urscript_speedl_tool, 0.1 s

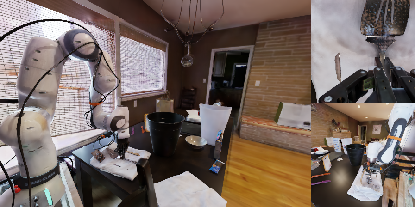R -202 518 741, -1 100 0, 37 0 93, 11. Camera 549, 1 20 98, 100 -3 0

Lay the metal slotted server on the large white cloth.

speedl(in_tool([0.000, 0.000, 0.000, 0.00, 0.00, 0.00]), a=5)
rq_move(255)
